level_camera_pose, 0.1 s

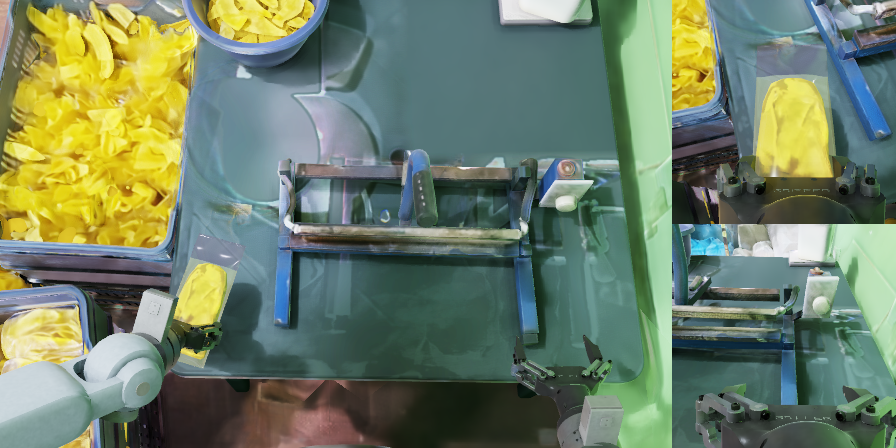R 336 1175 205, -1 62 79, 100 1 1, 103. L -231 1224 245, 13 90 41, 95 1 -30, 75. Camera 1306, 0 95 32, 100 0 0
R584794301499562579600501501103 L442806311513590541595501470075

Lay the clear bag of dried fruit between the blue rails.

L449806308520590538589500455034
